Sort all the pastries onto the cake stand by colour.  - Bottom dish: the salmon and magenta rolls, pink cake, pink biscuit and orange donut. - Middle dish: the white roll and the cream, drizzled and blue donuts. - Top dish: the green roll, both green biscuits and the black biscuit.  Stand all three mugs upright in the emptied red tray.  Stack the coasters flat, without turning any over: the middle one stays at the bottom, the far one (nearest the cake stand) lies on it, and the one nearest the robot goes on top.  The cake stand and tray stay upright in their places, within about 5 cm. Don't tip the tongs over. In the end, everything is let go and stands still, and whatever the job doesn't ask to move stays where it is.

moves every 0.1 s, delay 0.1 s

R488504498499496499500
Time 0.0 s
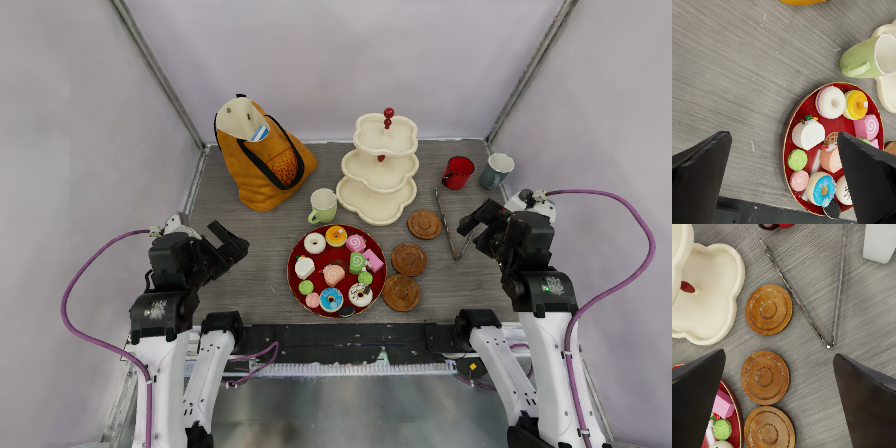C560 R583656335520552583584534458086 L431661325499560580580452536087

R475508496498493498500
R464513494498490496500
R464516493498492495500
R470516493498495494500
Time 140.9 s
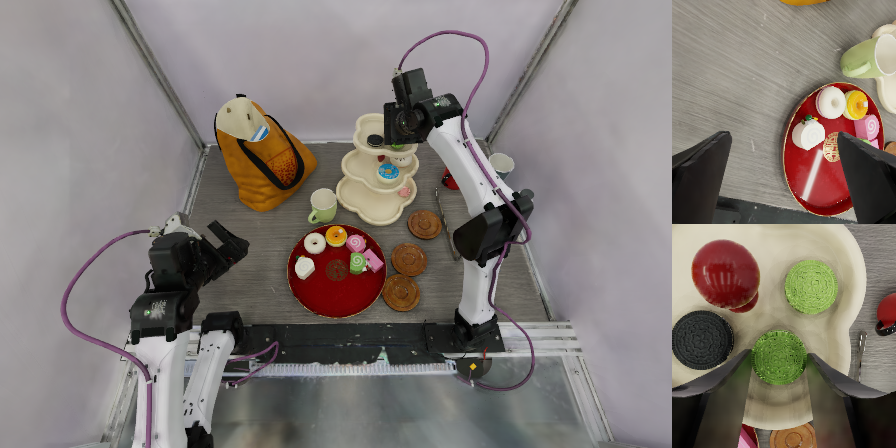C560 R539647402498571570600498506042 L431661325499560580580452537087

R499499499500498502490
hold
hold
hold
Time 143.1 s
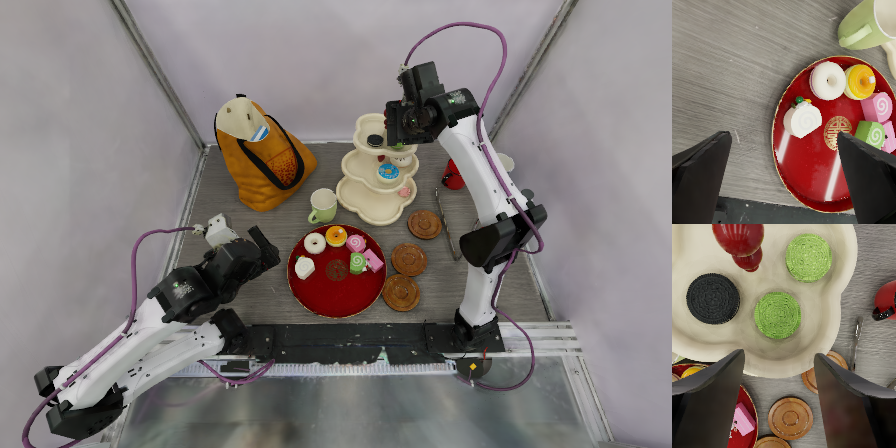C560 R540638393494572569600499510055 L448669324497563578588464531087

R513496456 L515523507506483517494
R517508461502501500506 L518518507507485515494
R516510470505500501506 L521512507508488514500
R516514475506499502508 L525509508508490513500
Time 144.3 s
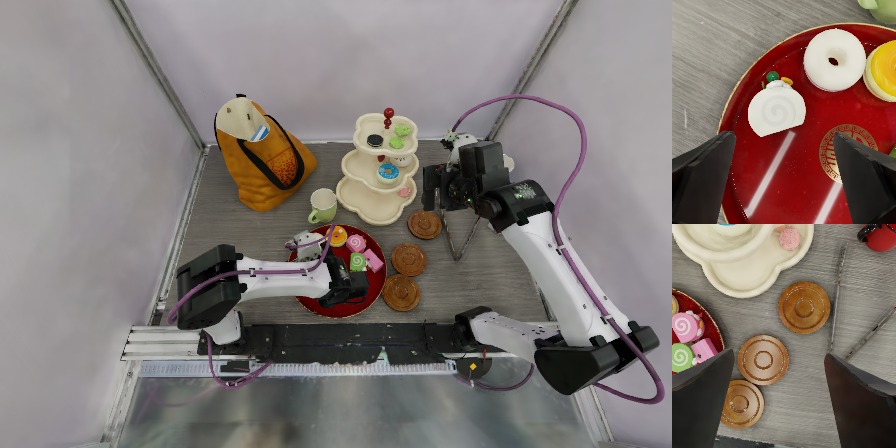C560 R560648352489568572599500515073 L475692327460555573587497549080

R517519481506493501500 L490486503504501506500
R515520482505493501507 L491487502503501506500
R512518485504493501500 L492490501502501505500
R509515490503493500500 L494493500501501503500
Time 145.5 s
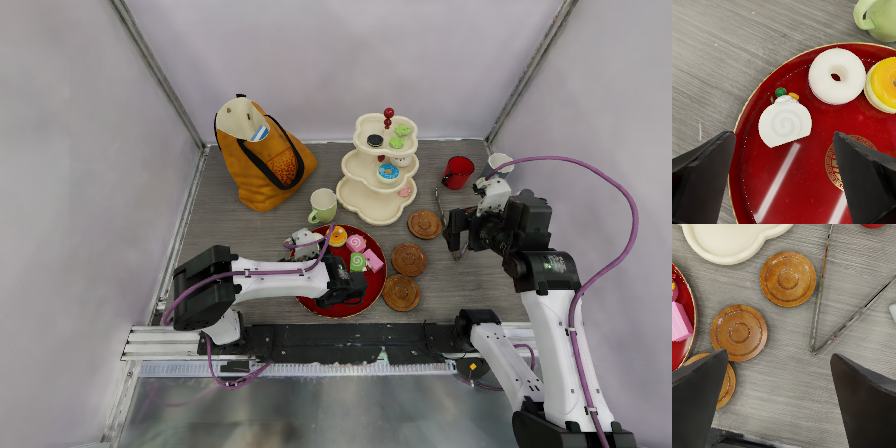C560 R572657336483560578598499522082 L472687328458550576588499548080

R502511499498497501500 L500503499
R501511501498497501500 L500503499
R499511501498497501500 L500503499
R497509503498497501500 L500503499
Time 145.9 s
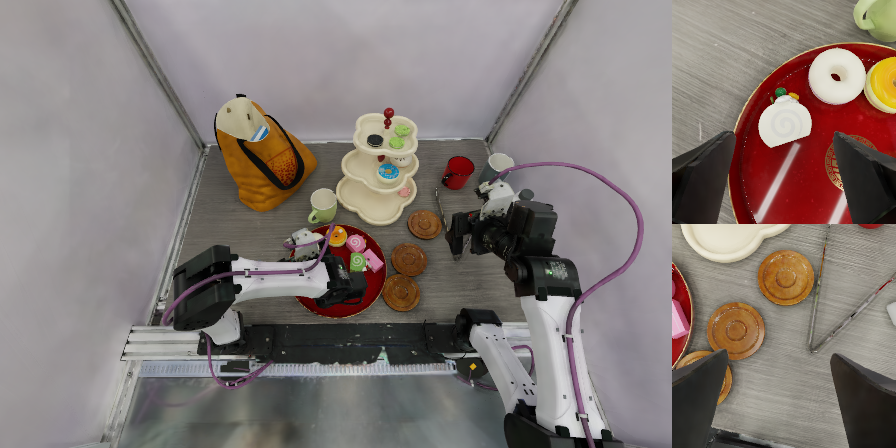C560 R574658335482559579597498523082 L472687328458550576588499548080

R498508504497498501500 L500503499
R498507504497499501500 L500503500
R499508504497499501500 L500502500
R499507504 L500502500
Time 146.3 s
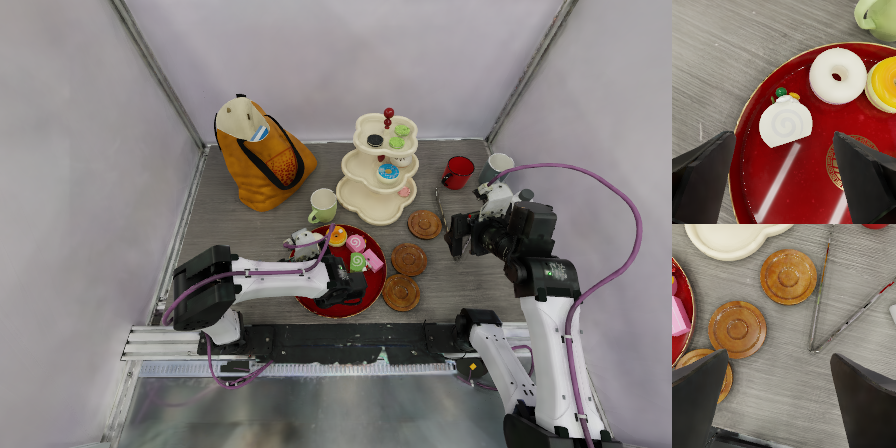C560 R573658334481560578597498524082 L472688328458550576588499548080

R499505504
R500502503
R500499503
R500497502
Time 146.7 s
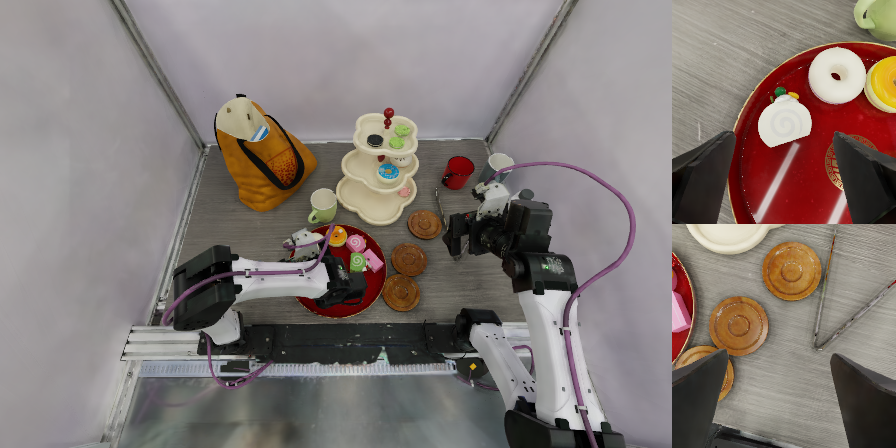C560 R573661335480562576597500525082 L472688328459550576588499548080

R500497502
R500497502
R500498501
hold
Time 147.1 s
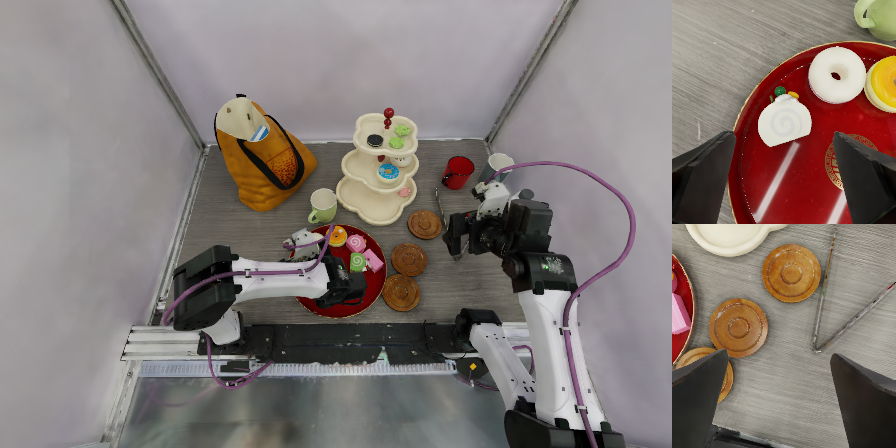C560 R573660335480561576597500525082 L472688328459550576588499548080

hold
hold
L499513502500503501495
L498525505500507501495
L499524505500507501500
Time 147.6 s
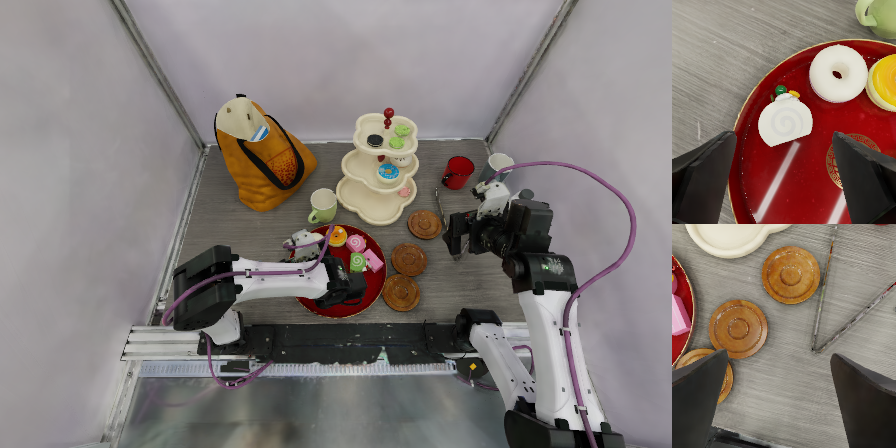C560 R573660335480561577597500525082 L471690327459551576588500547078

L504521508501506498500
L509515511503504496500
L507515511503503496500
L505514511504503497500
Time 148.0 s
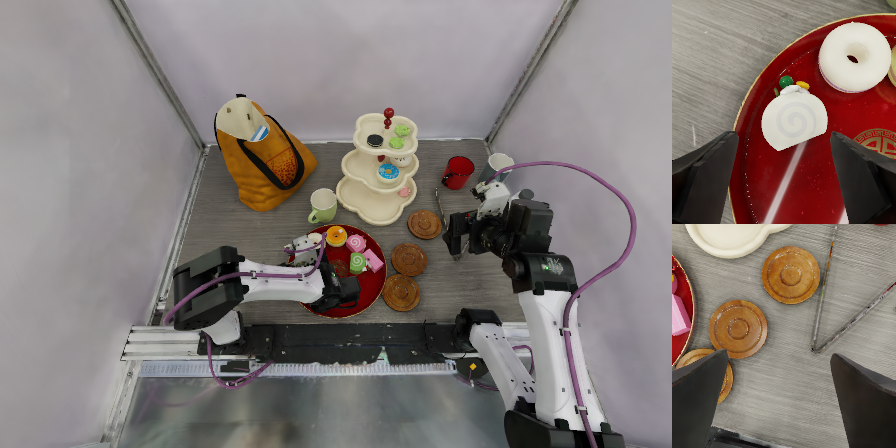C560 R573660335480561577597500525082 L470698327462552577590503543076

L505509510504502498500
L505507509504501499500
L504505509504501499500
L502505509504501500500
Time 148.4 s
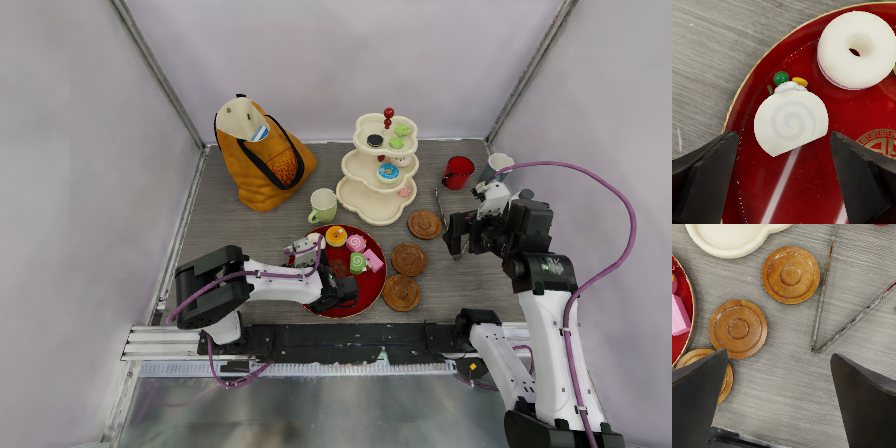C560 R573660335480561577597500525082 L470703328464553577591501542076

L501505509504501500500
L501505509504500500500
L502504509504500500500
L501501508504500500500
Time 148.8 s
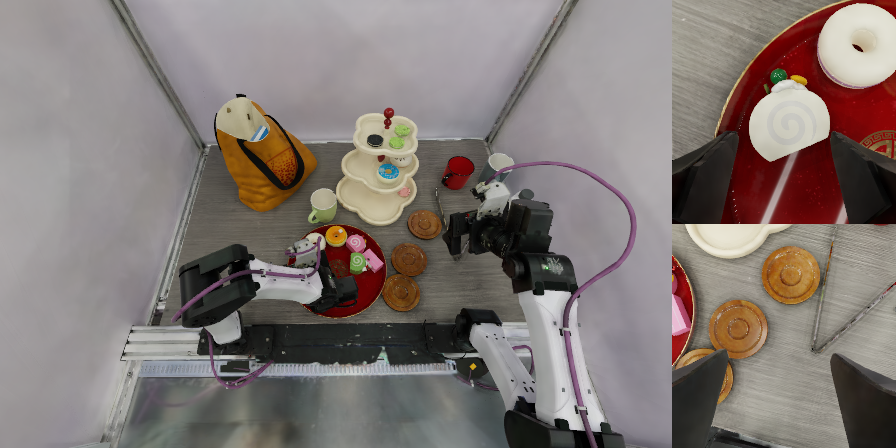C560 R573660335480561577597500525082 L470706329464553577591501541076

L501498507504501500500
L501496506504501500500
L501495506504501500500
L501494506504500500500
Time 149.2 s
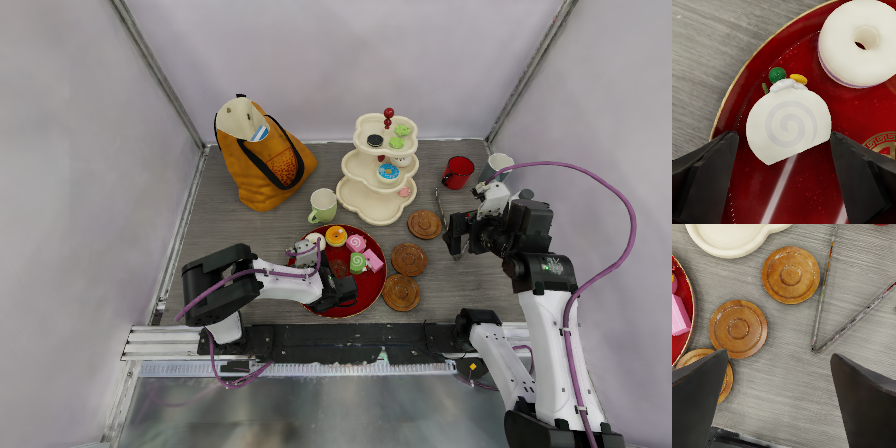C560 R573660335480561577597500525082 L470707329465553577591501541076

L501494506504500500500
L500494506504500500500
L501495505503500500500
L501496503
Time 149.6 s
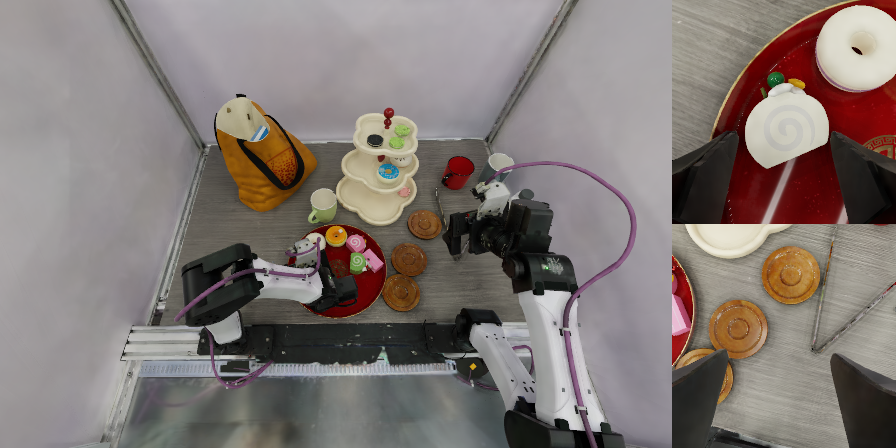C560 R573660335480561577597500525082 L470706330464551578591501541076

L501498501
L502498500
L502499500
hold
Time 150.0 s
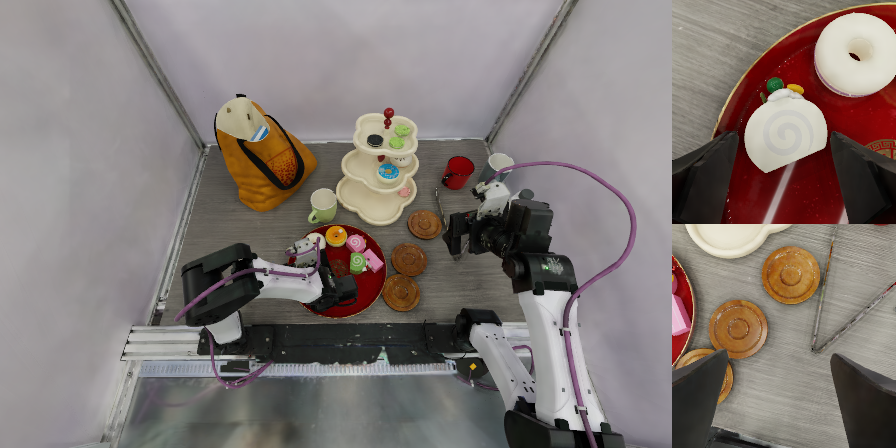C560 R573660335480561577597500525082 L470706331464550579591500541076

hold
hold
hold
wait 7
L499500499500500500466
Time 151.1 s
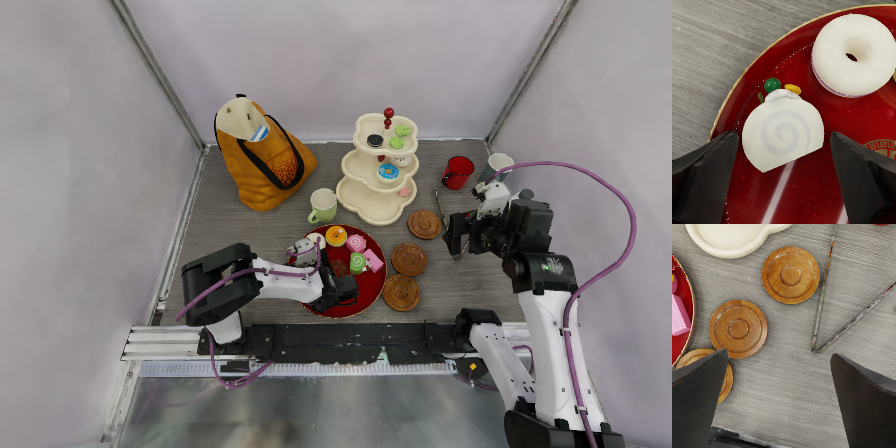C560 R573660335480561577597500525082 L471706331465550579591500541076

L499500500500500500466
L499500500500500500476
L499500500500500500489
L499500499500500500490
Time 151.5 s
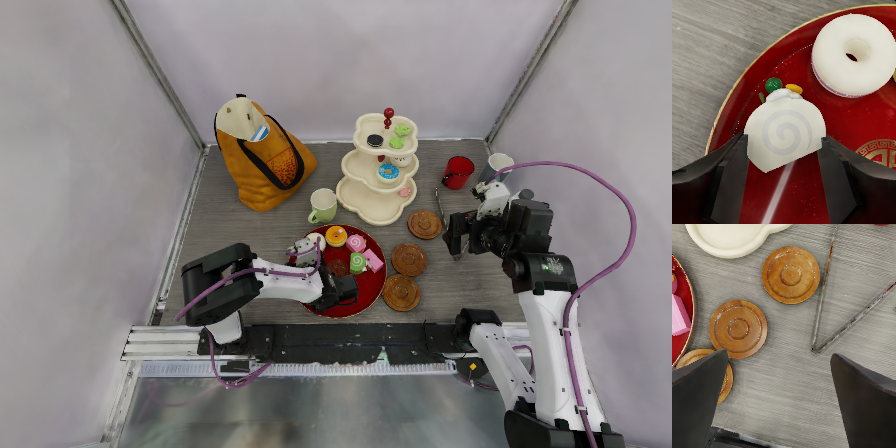C560 R573660335480561577597500525082 L471706331465550579591500541053

L500500499500500500490
L500495500
L500489501
L500479503
L502470504
L501465504
L498464504499500503490
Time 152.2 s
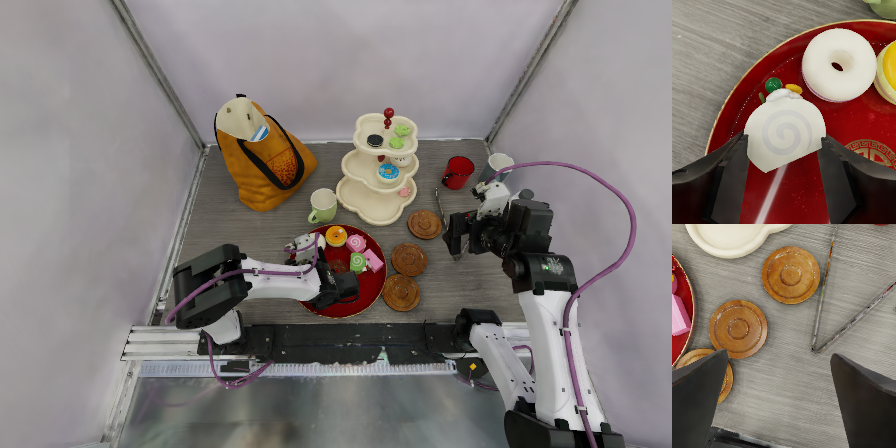C560 R573660335480561577597500525082 L473700332466550580591496541053

L494476502498500505490
L493487500498500506490
L492497499498500506490
L494500499498500505490
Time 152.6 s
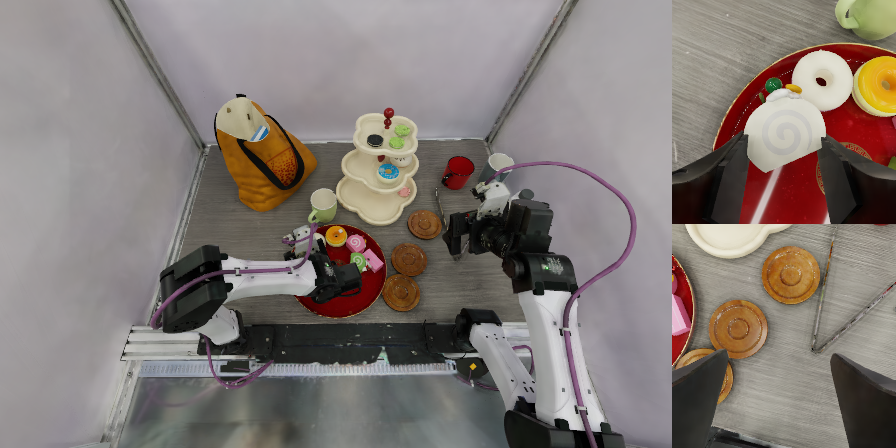C560 R573660335480561577597500525082 L473692333466550580591496541053

L496500500498500503490
L497500501499500503490
L498501501
hold
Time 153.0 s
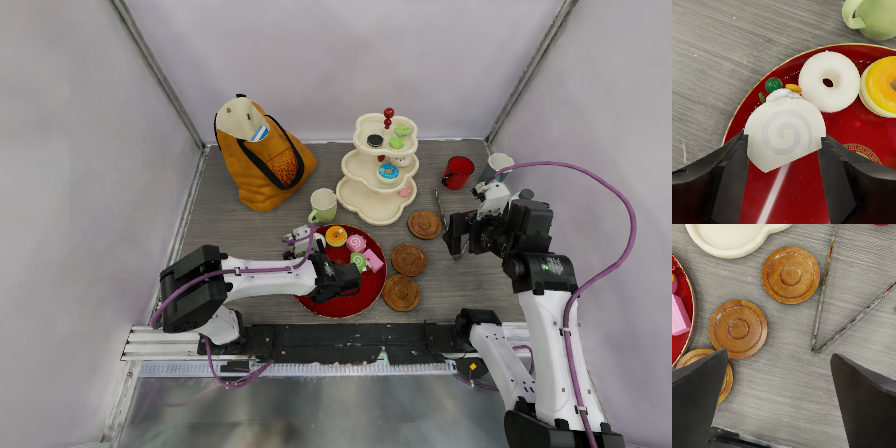C560 R573660335480561577597500525082 L472692333465550579591498541053

hold
hold
hold
L505495509502506502490
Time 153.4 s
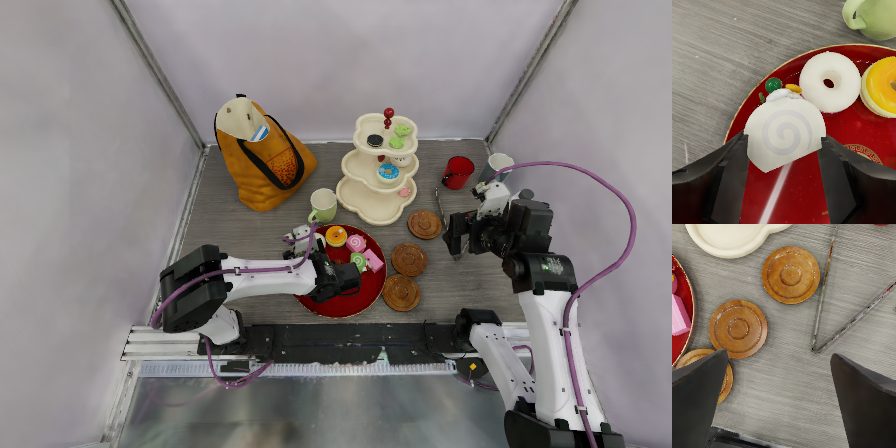C560 R573660335480561577597500525082 L472692333465550579591499541053

L509489518505512502490
L514483525508516502490
L516478529511518500490
L519476530512519500490
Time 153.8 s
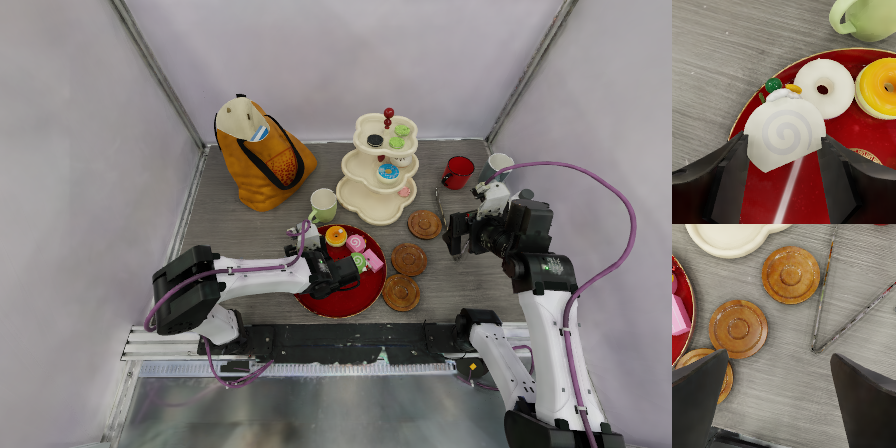C560 R573660335480561577597500525082 L473690336470548582594503533053

L521476531513520500490
L523474533514521499490
L525472534514521498490
L529468536515524496490
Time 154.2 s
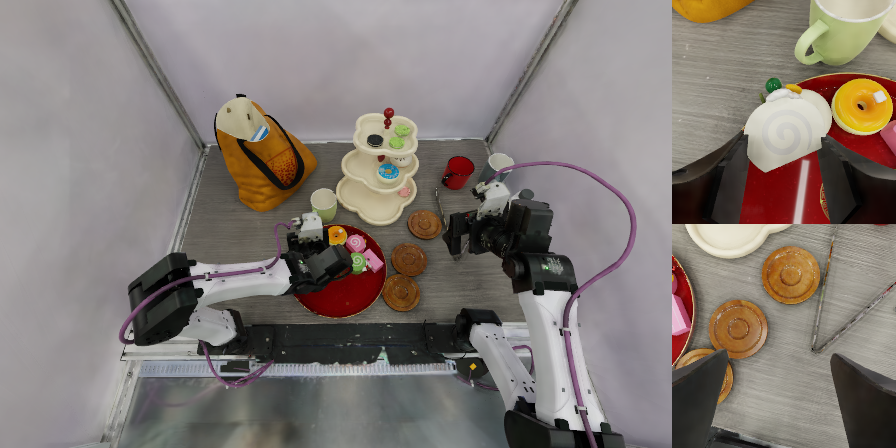C560 R573660335480561577597500525082 L475686344483541590598505516053

L534465538515527494490
L536464539515530493490
L538460540516532492490
L539458539516534490490
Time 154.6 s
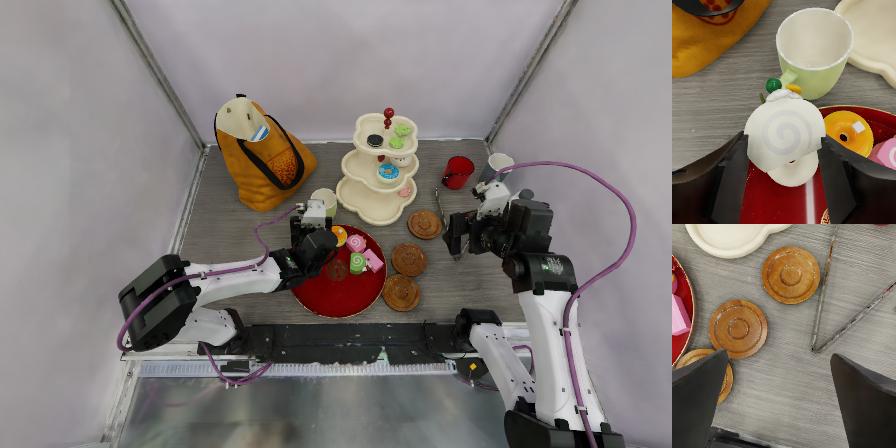C560 R573660335480561577597500525082 L478681356499533594600506498053

L540460538516536490490
L540464537515537491490
L541465536514538491490
L543461536514539490490
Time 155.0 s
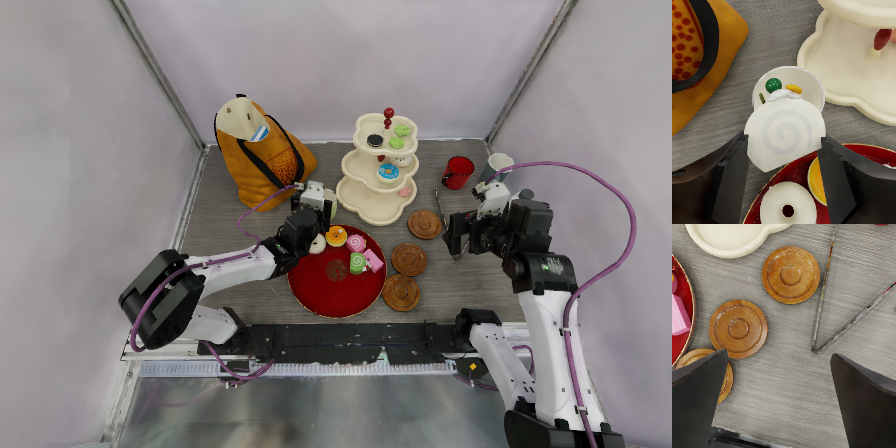C560 R573660335480561577597500525082 L482676369522527594597504476053

L544453537515540488490
L543452536515540487490
L541456534514541488490
L538460532513541489490
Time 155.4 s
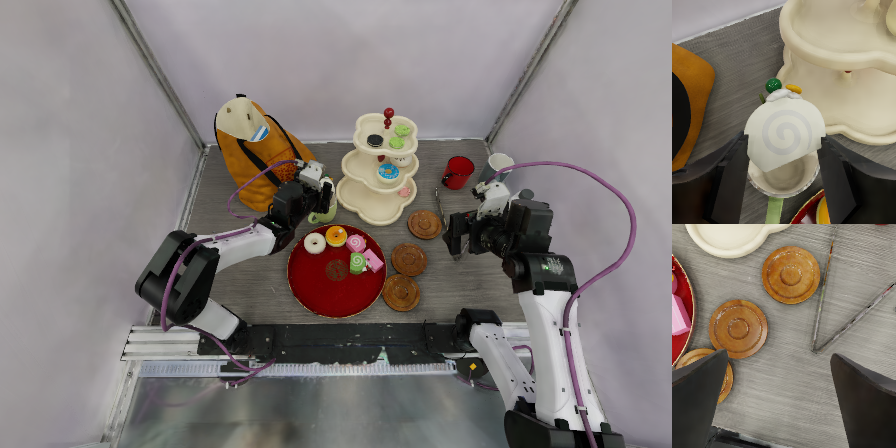C560 R573660335480561577597500525082 L487672383547523585587500451053

L536461530512542490490
L535463528511541491490
L534465526510541492490
L534472521508539494490
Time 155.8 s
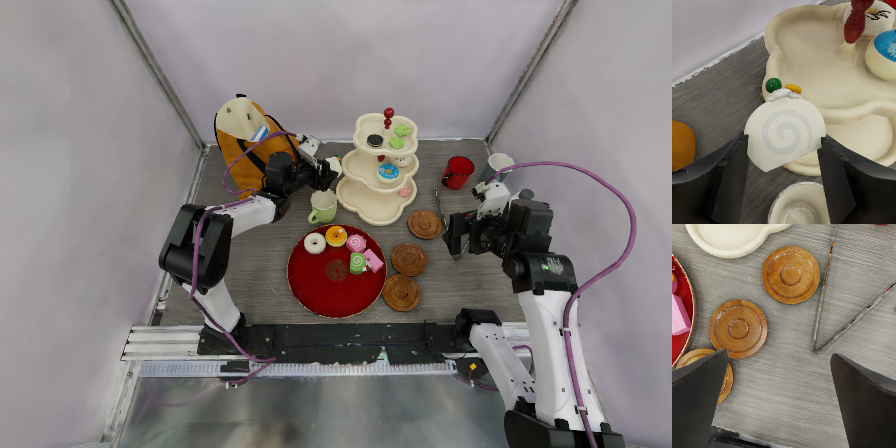C560 R573660335480561577597500525082 L493667399571515569570496429053

L532479517506537495490
L532487509505531496490
L531491504504527497490
L534495498504520498490
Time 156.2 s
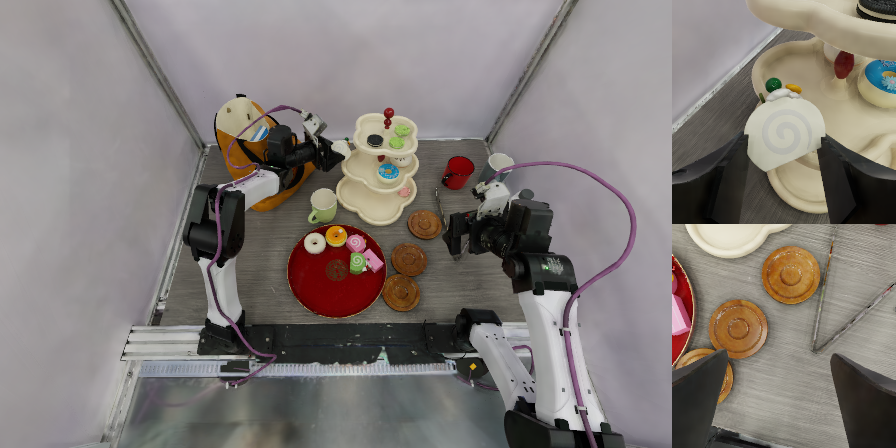C560 R573660335480561577597500525082 L500663410587510549550496413053

L536496497504515498490
L535496496504511498490
L536496495504509498490
L535497495504508498490
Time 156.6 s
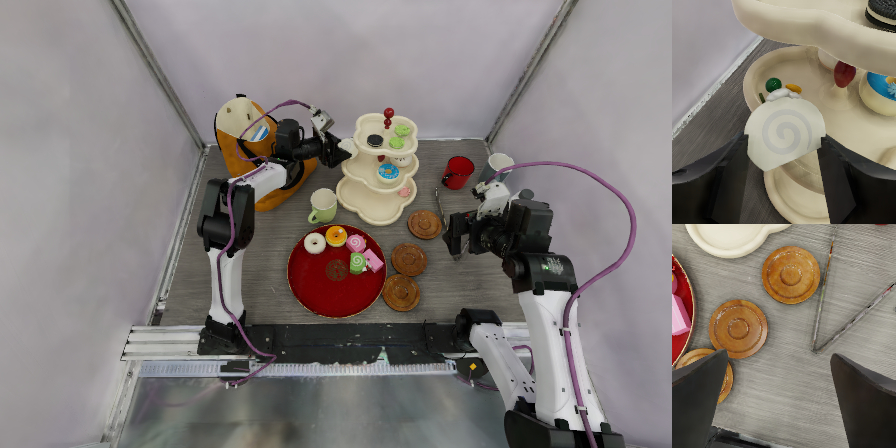C560 R573660335480561577597500525082 L506665414590510542543495410053

L531497497504507497490
L522495497504505497490
L518498497504505498490
L517499496504504498490
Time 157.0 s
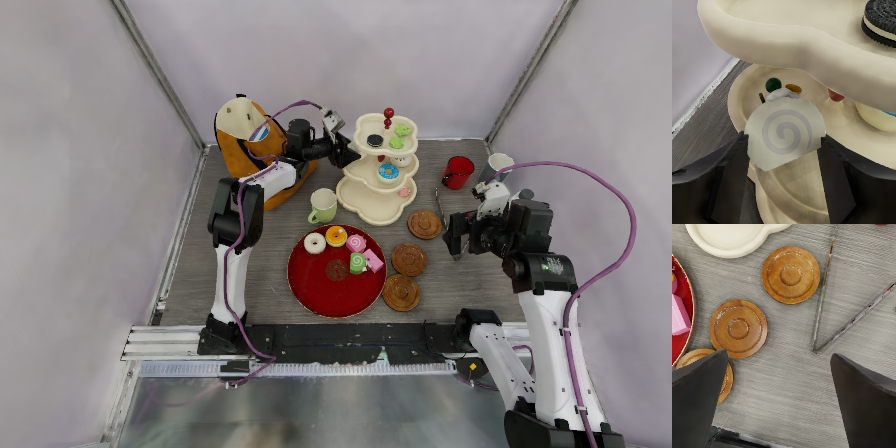C560 R573660335480561577597500525082 L512667415591510539540496408053

L518500497504504497490
L517500496504504497490
L516502495503505497490
L514503495503504498490
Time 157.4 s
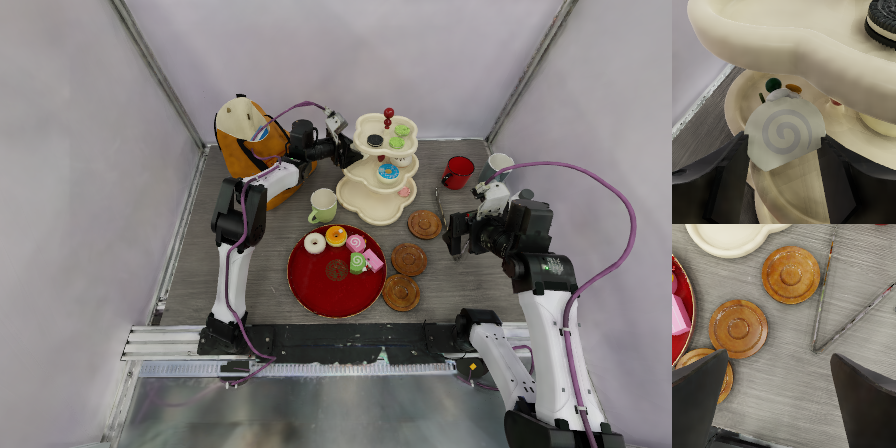C560 R573660335480561577597500525082 L514668415592509539539496408053

L512505496503504498490
L511505497503503498490
L510501497504503497490
L508497497504503497490
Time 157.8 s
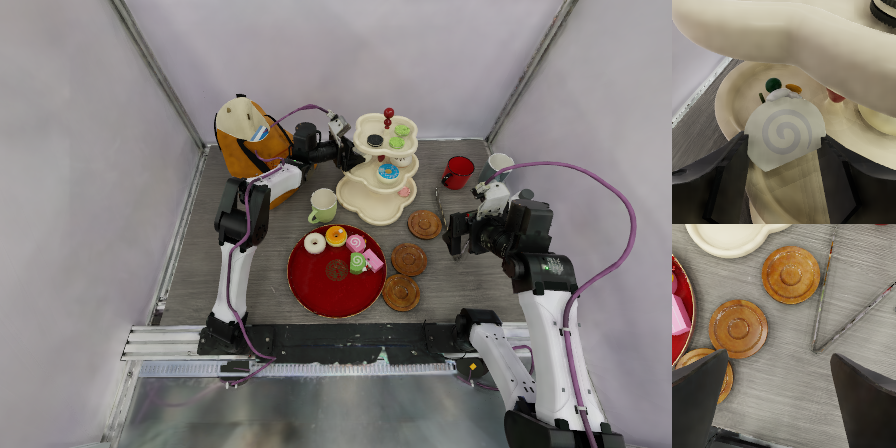C560 R573660335480561577597500525082 L516671415592510538538496408053

L508497497504503497490
L508497497504503497490
L508497497504503497490
L508497497504503497490
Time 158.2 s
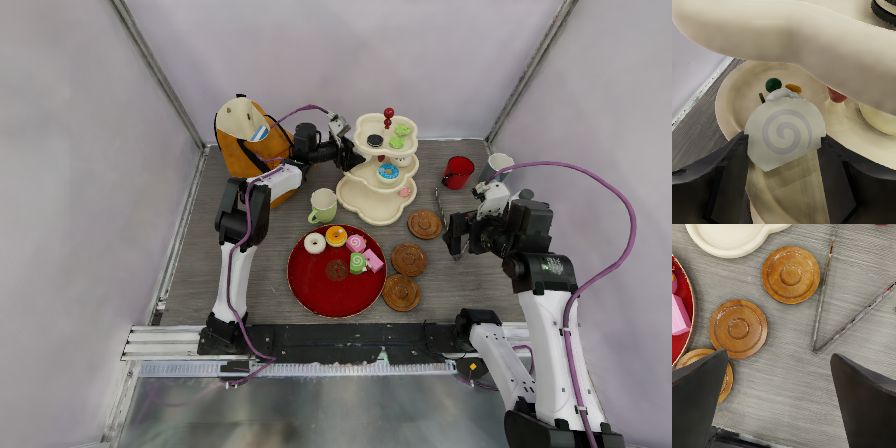C560 R573660335480561577597500525082 L516671415592510538538496408053

L507497497503503498490
L505497496502502498490
L504497496
L503497496
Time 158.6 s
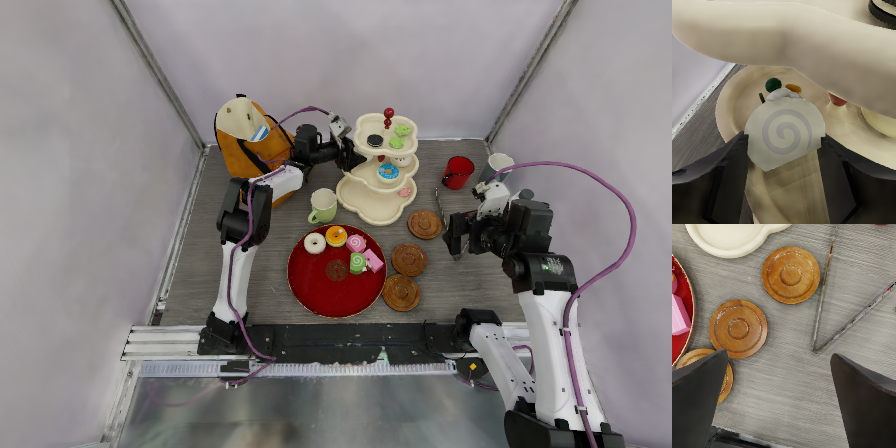C560 R573660335480561577597500525082 L517671415592507538538498407053

L502498496
L502498497
L501499497
L500499498
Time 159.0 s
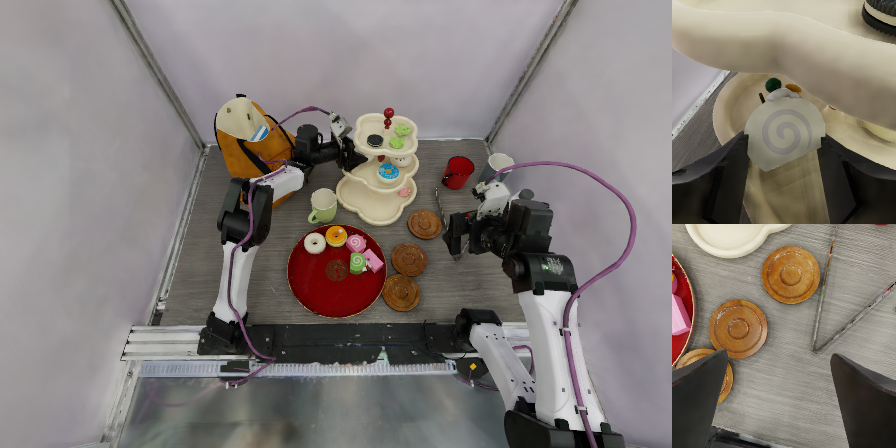C560 R573660335480561577597500525082 L518670415593507537538498407053

L499499498
L500499498
hold
L500498499
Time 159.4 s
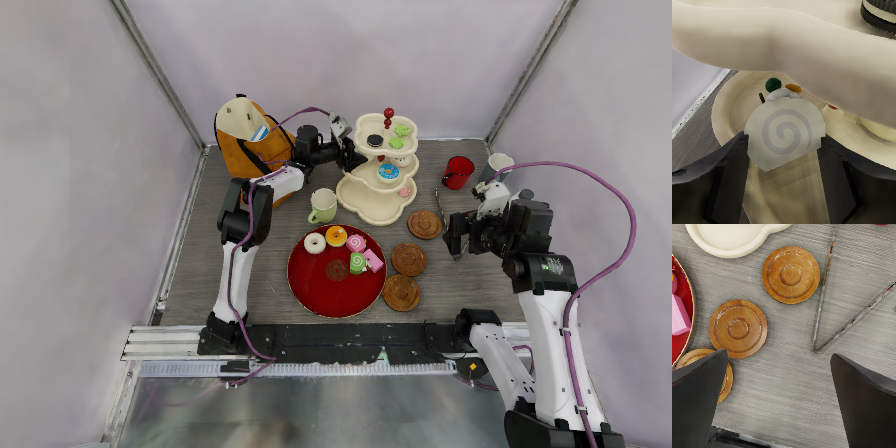C560 R573660335480561577597500525082 L518671415593506537537498407053

L500498499
L499498499
L499498499
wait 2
L499498500500500500519
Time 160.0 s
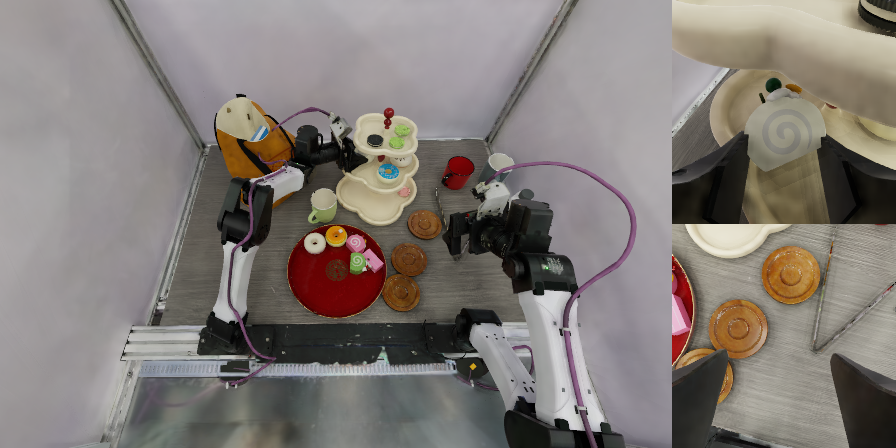C560 R573660335480561577597500525082 L518671414593506537537498407053

L499498500500500500519
L499498500500500500516
L499498501
L499498501
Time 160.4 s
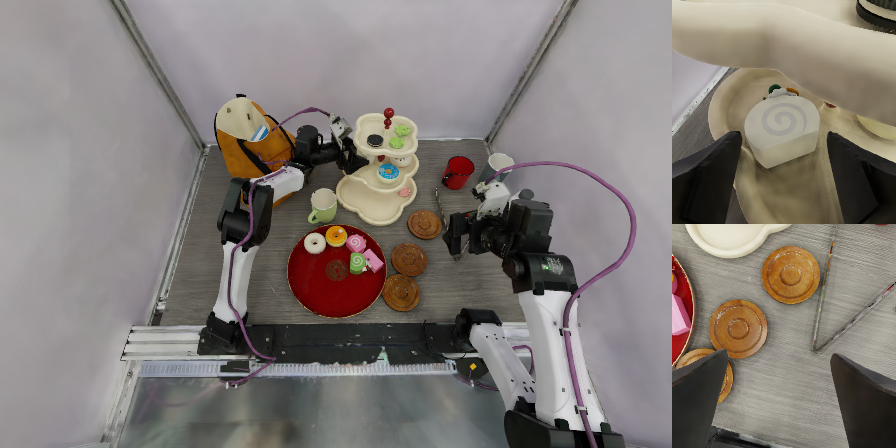C560 R573660335480561577597500525082 L518671414593507536536498407070

L499498501
L499498501
L495493499
L491488497
L484481494
L479473491
L471468490
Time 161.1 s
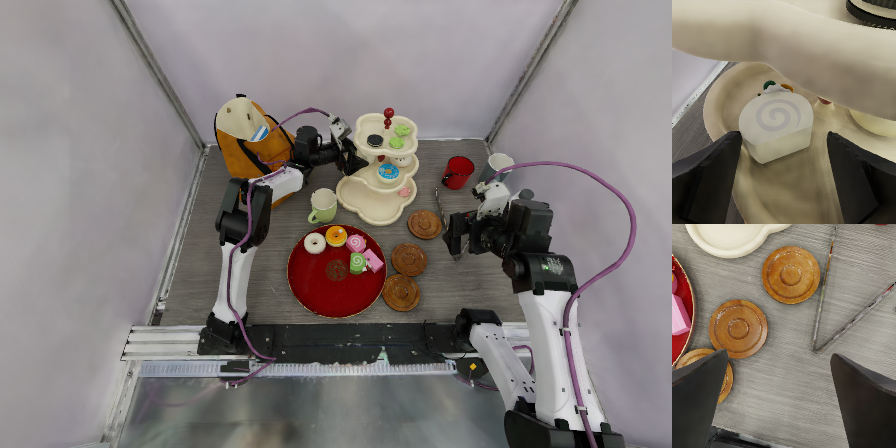C560 R573660335480561577597500525082 L517670412593508536536497407070

L465466491
L464472487501500501500
L467478482
L476490471499501505500
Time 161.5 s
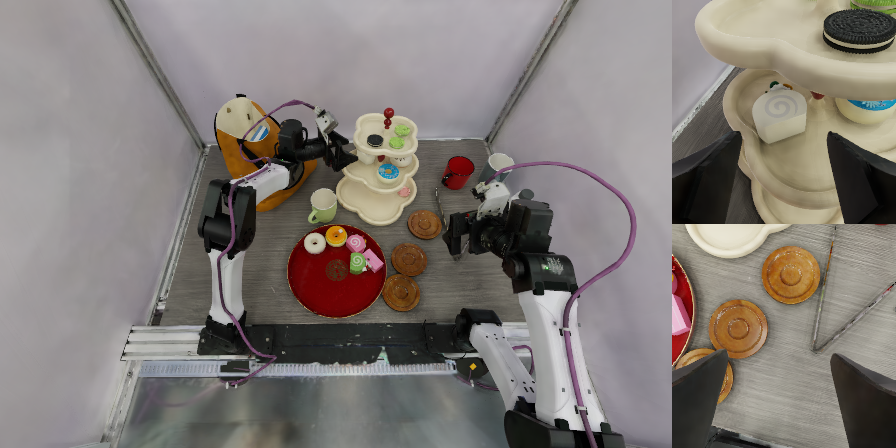C560 R573660335480561577597500525082 L508661409593507537537497407070

L482499463499502507500
L490507458499502509500
L494512457499502510500
L499517458499501511500
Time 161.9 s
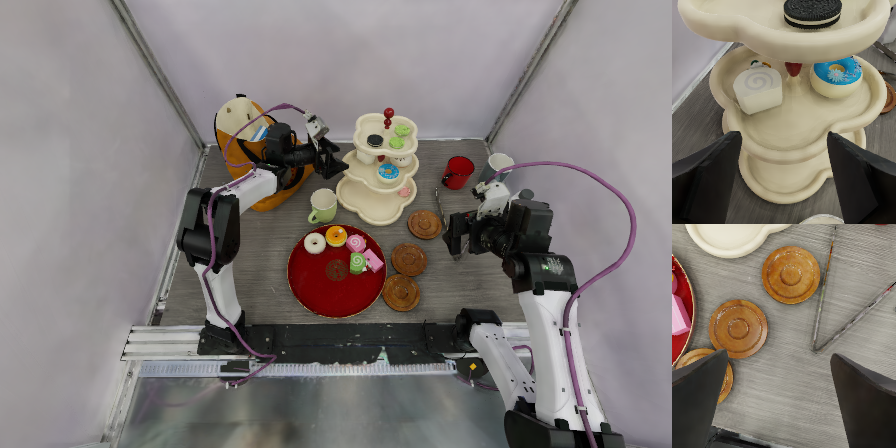C560 R573660335480561577597500525082 L501660398593513536536496407070

L504521459498501511500
L506522460498500512500
L504523461498499512500
L502523462499498512500
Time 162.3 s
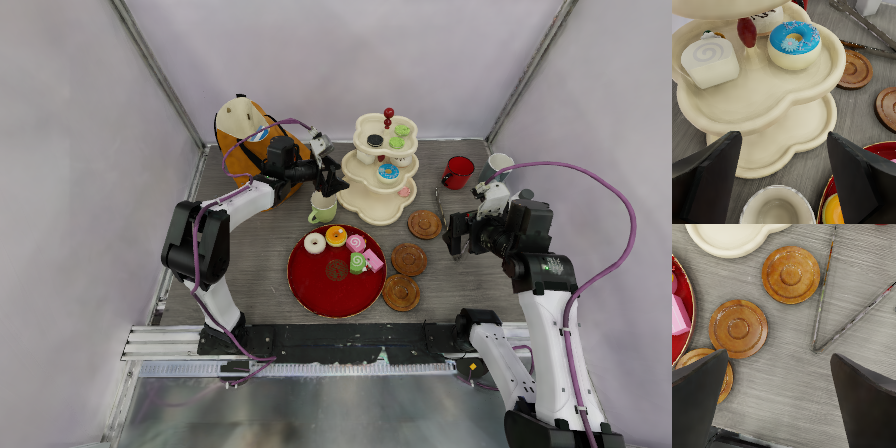C560 R573660335480561577597500525082 L503664384592522532534496406070

L501523462499498512500
L502523463499498512500
L502523464499499512500
L502524464498498512500
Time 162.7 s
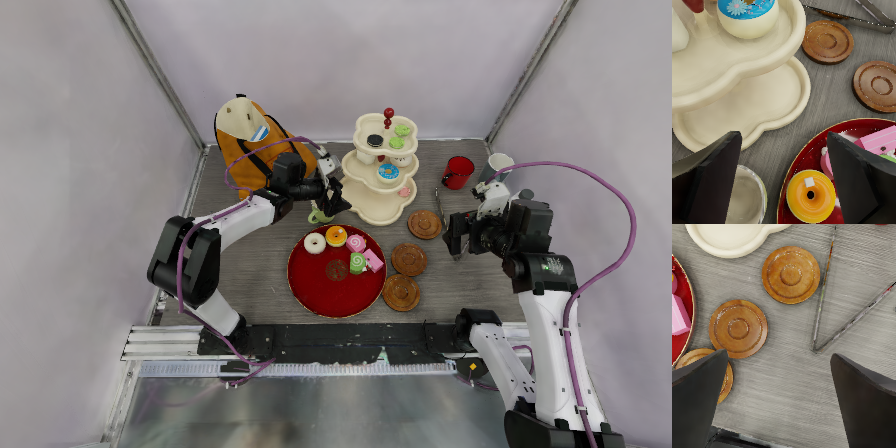C560 R573660335480561577597500525082 L504670370590532531533496406070

L501524464498498512500
L501524463498498512500
L500524463499498512500
L500524464499498513500
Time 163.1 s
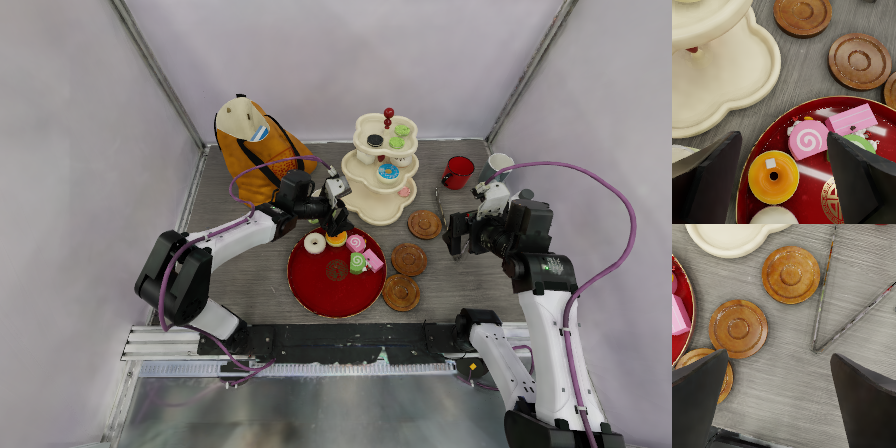C560 R573660335480561577597500525082 L506676356586541528533496406070

L500524464498498513500
L500523468498498512500
L499522472498497511500
L497520478498497510500
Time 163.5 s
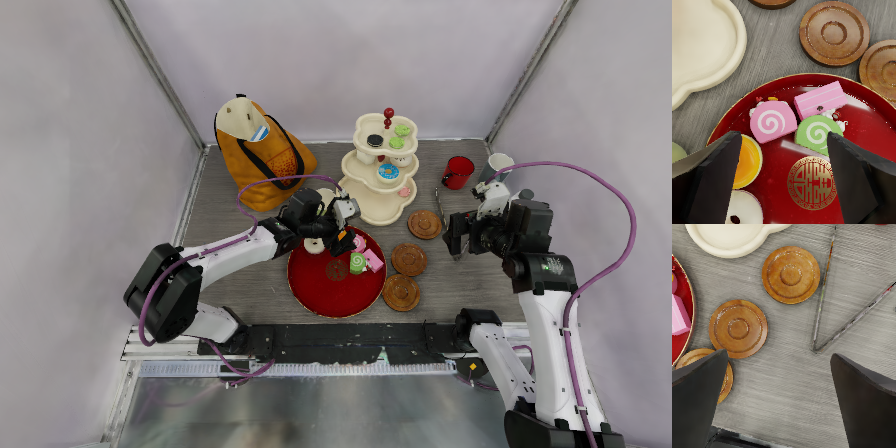C560 R573660335480561577597500525082 L507681344582551526531498405070

L497514488499496507500
L497512491499496506500
L497510492499497505500
L499510490499498505500
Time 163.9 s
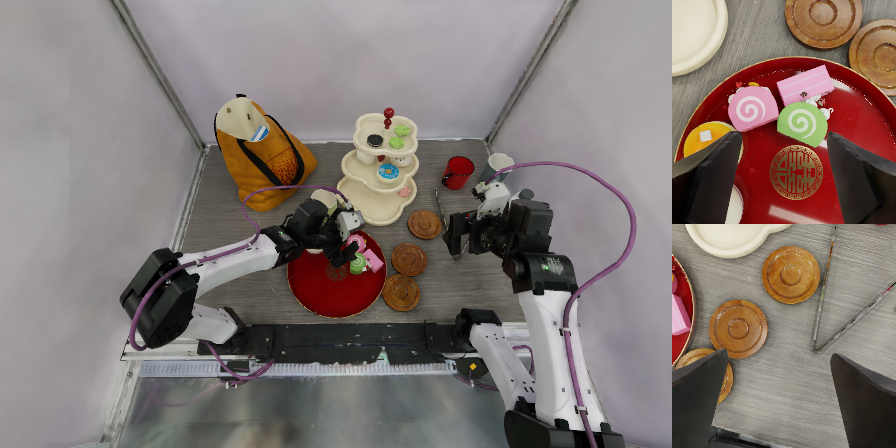C560 R573660335480561577597500525082 L507685338579556526532499405070

L499509490499498504500
L499509491499498504500
L498508493499498504500
L499508493499498504500
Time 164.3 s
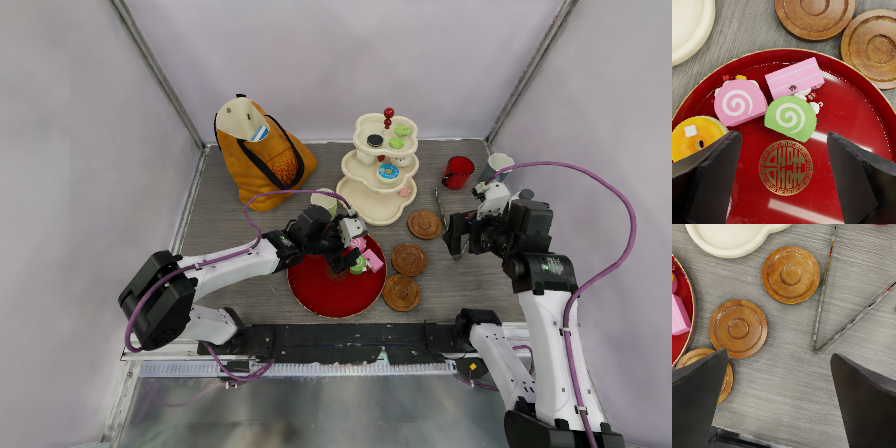C560 R573660335480561577597500525082 L508686335577558525532499405070

L499508493499498504500
L499507495500498503500
L498506498500498502500
L498504501
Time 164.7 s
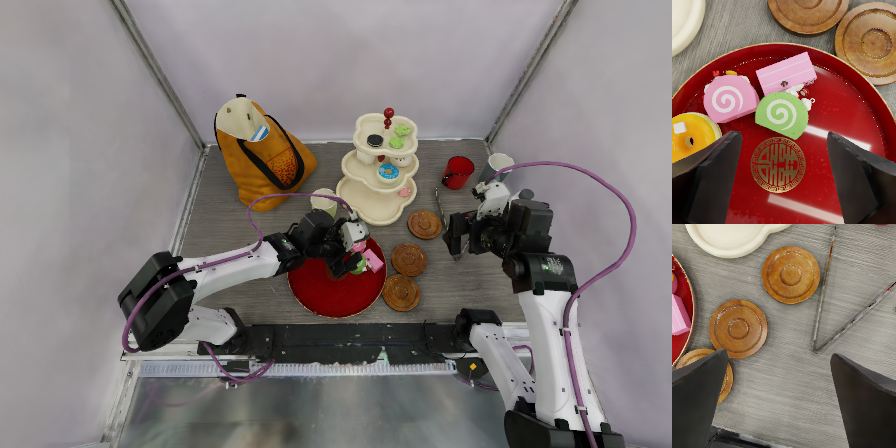C560 R573660335480561577597500525082 L508687332576560525532499405070

L499503502
L500502502
L500502502
L500502502
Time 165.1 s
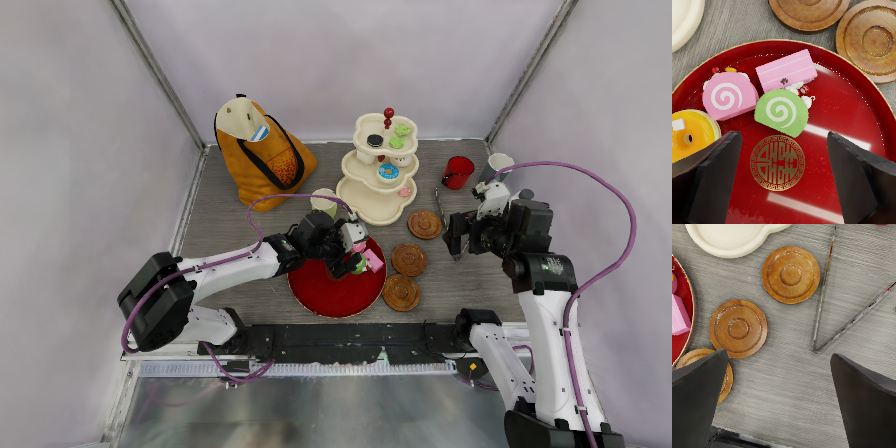C560 R573660335480561577597500525082 L507688332575560525533499405070

hold
hold
hold
hold
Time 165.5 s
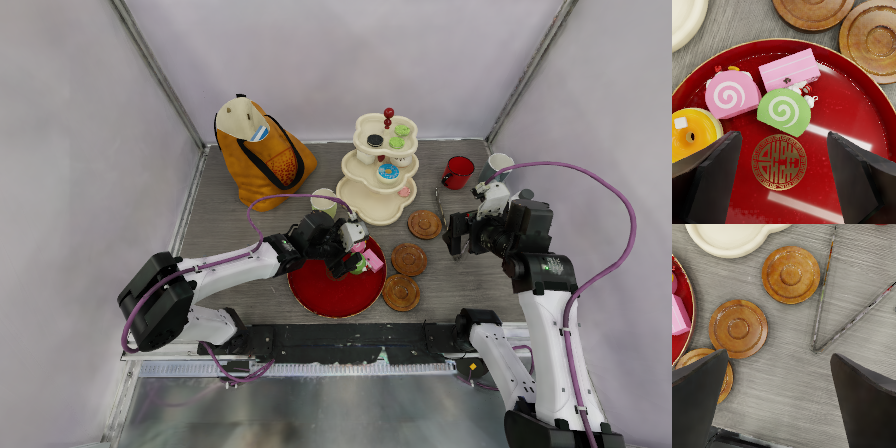C560 R573660335480561577597500525082 L507688333575561526534500406070

L503514501
L506525502
L506525502
L508524504
